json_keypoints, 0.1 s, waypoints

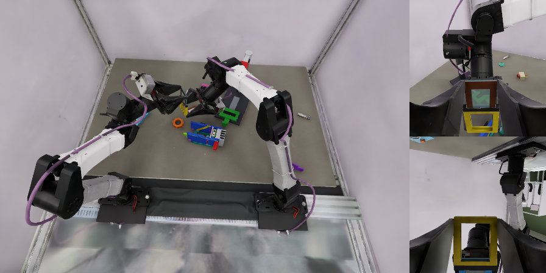R 301 77 194, -36 68 -64, -88 -48 -2, 56. L 288 93 310, 47 -85 23, -87 -49 -4, 43. Camera -192 -1 869, 49 1 -87, 4 -100 2
{"right": {"points": [344.1, -3.9, 270.9, 334.1, 95.7, 194.7, 267.8, 59.1, 193.3]}, "left": {"points": [231.7, 194.8, 281.6, 260.9, 77.2, 308.3, 315.9, 108.5, 311.1]}}

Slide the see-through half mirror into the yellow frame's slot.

{"right": {"points": [343.4, -4.1, 267.6, 328.2, 91.1, 189.6, 273.6, 60.4, 187.9]}, "left": {"points": [231.6, 193.6, 280.8, 266.9, 79.4, 308.3, 310.4, 104.3, 309.9]}}
